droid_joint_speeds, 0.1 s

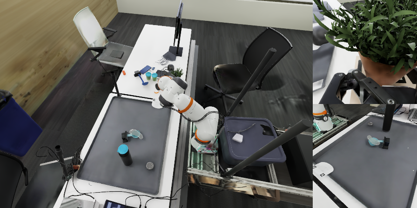R joints -8 53 -51 -109 -63 153 -44, 278 -640 74, -44 -80 -40, -88 48 0, 77. Camera 261 591 1258, 11 -59 -80, -98 -19 1

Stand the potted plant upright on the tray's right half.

[0.14, -0.32, -0.09, -0.15, -0.01, -0.11, -0.18, 0.58]
